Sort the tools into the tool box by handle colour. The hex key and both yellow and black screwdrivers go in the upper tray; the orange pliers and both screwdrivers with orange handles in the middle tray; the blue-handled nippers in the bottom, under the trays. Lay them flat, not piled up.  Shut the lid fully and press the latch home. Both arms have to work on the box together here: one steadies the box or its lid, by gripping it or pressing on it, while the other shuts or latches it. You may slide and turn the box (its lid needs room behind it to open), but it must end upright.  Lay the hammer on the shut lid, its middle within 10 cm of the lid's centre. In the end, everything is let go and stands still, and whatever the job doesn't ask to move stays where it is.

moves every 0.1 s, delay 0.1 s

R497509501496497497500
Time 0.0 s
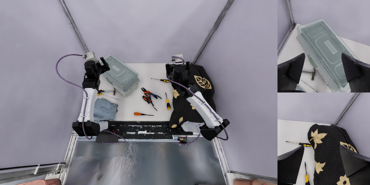C560 R565646383524516596593468482086 L427655399489524596595475518086

R494518503493495495500
R487537505486489490500
R483554507479484485500
R479568507474479483500
R477574505472476483500
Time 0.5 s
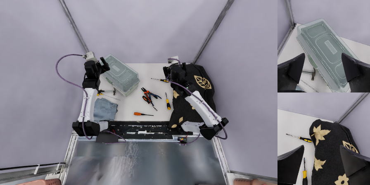C560 R562655384516526595592460495086 L427655399489524596595475518086

R475577501471474485460
R474577499471473487460
R473578496470472490460
R473579494470471492486
R474579490470471496490
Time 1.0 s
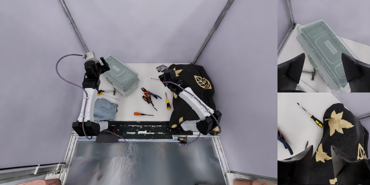C560 R553684385497558581579452537039 L427655399489524596595475518086

R474578488471471498500
R476572486473473502500
R476566485475474504500
R479557486478477506500
R481550487481479507500
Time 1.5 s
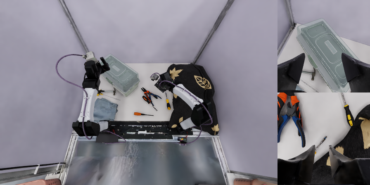C560 R546713382479583552562470573034 L427655399489524596595475518086

R484541489485483507500
R486534491488485507500
R489519495494490506500
R491508499498493505500
R493501501500496504500
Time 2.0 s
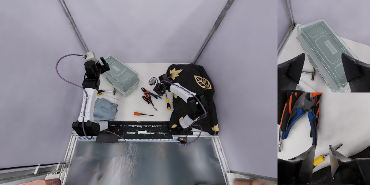C560 R543728377468590531550488586034 L427655399489524596595475518086

R495498502501497504500
R496499502501498503500
R497499502501498502500
R498499501
hold
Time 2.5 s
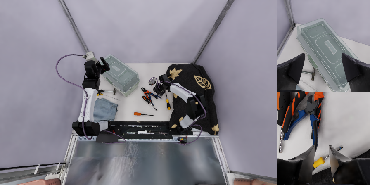C560 R542728378465589530548489587034 L427655399489524596595475518086

hold
hold
hold
hold
R501504493501503499500
R501509486502506499500
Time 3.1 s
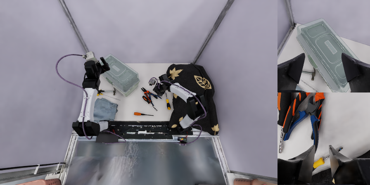C560 R542728378464588530547489587034 L427655399488524596595475518086

R501518486502506499500
R500519492504506499500
R497513503506505500500
R497510508506505501500
R496506509505504501500
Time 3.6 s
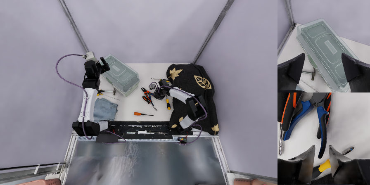C560 R543737372466589530550490586034 L427655399489524596595475518086

R496506508504503500500
R498505505503503499500
R499505503501503499500
R500504501501503499466
R499503501500503499466
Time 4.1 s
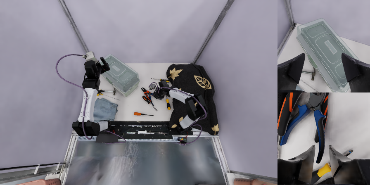C560 R542739374465588533550488585028 L427655399489524596595475518086

R500503501500503498478
R499502499499502499488
R500502500500502499488
R500501500500502499488
R506499498
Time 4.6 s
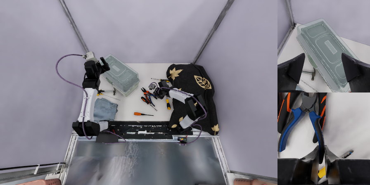C560 R542739374466587534551487585012 L427655399489524596595475518086

R512496496
R518492494
R523487491
R525477492
R522468493
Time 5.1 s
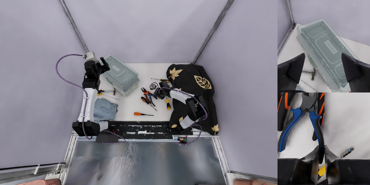C560 R545738373467588534553488584012 L427655399488524596595475518086

R517458495
R512449499502496500490
R506453505505496502490
R502462507506496503490
R500476503504496503490
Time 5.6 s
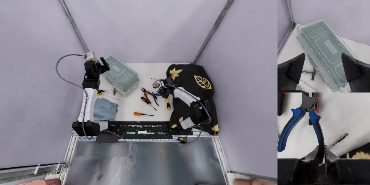C560 R551730371470590532555488583012 L427655399488524596595475518086

R499482501503496502490
R498481504504497503490
R497481506505497503490
R496481507505497504490
R496484506505498504490
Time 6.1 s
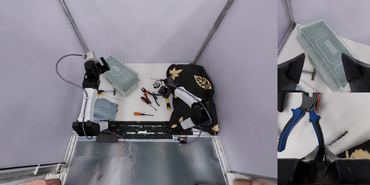C560 R552728370470590532553488584012 L427655399488524596595475518086

R496490504503498503490
R498498500
R498502500
R499503500
R500503500
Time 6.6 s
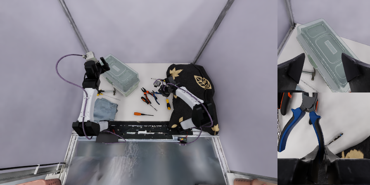C560 R551724371467588535552486584012 L427655399489524596595475518086

R500503500
R500503500
R500503500
R500503500
R500503500
R500503500
R500502500
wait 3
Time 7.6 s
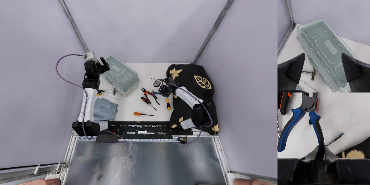C560 R551724371467588534552487585012 L427655399488524596595475518086

hold
R500489500
R500478500
R489472500497495499490
R479471498495490498490
R455483491490480498490
R437497482486471498490
R425508473484466498490
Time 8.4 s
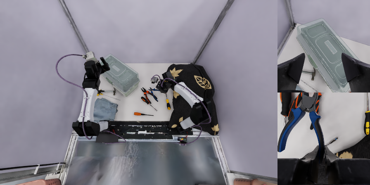C560 R542714375464588530543487589012 L427655399488524596595475518086

R422510470485465499490
R425509466488466501490
R426508464489467502490
R430510459490468502490
R431513455490468502490
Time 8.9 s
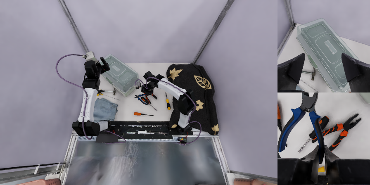C560 R510718368457590502503499600012 L427655399488524596595475518086

R438516453491470502490
R444517452491472503490
R454515456492476503490
R460514460493478503490
R468511466494482503490
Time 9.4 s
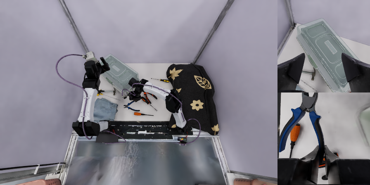C560 R485725354458589481469505595012 L427655399488524596595475518086

R474510470494484502490
R479514472494486502490
R480519473495487501490
R488528477495490501490
R492533483496493501490
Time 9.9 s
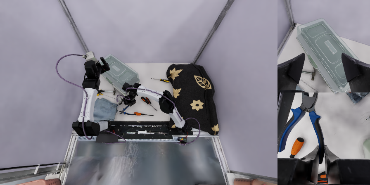C560 R474732346460587472453506588012 L427655399488524596595475518086

R496529489497495502490
R501527491496497501490
R503522492496497500490
R503518492496498500490
R504515491496498499490
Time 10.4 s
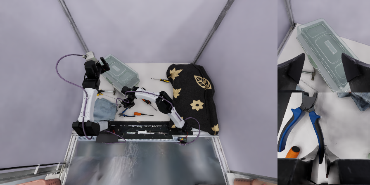C560 R472740345459587471450505586012 L427655399488524596595475518086

R506513490495498499490
R507511489495498498490
R508510489495498498490
R508510488495498498490
R508509489495498498490
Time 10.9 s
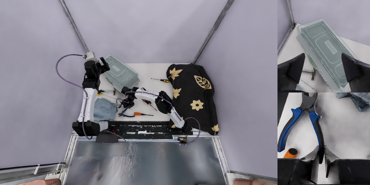C560 R471741345458586472450504586012 L427655399488524596595475518086

R508509489495498498490
R507506490495498498490
R505503493496499498490
R504502495
R504501497
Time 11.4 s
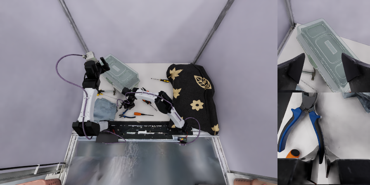C560 R472743343459586468449507585012 L427655399488524596595475518086

R503501498
R502501499
hold
hold
R499498501
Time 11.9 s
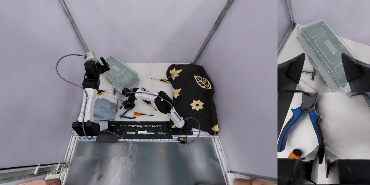C560 R473744342461586467449510585012 L427655399488524596595475518086

R499498502
R498498502
R498498502
R498498501
R498498501
R498498502
R498498502
R498498502
R499498501
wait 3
R500499501501500501514
R500499501501500501514
R500499501501500501514
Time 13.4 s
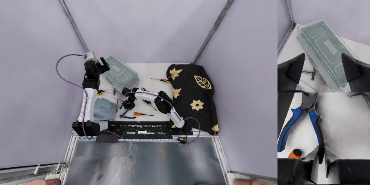C560 R473744342461586467449510585018 L427655399488524596595475518086

hold
hold
hold
hold
R502488499
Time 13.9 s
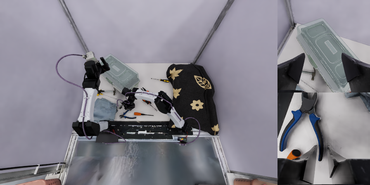C560 R472744343460585467448509585025 L427655399488524596595475518086

R502477499
R503461502500502499500
R503446505501505500500
R512443521504517501500
R524448533505528500500
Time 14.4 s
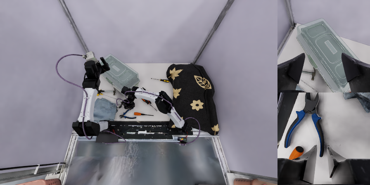C560 R472738343460585467449509586025 L427655399488524596595475518086

R537459548507538499523
R543471559508544499523
R544484561508546500540
R541490560508546501535
R540495558507546502528
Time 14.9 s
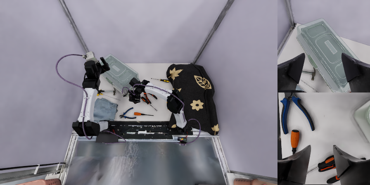C560 R486724358450586491489504599063 L427655399488524596595475518086

R539498558507547504509
R541502555507547505500
R543505553508547505500
R542506548508544506500
R539506545509542507500
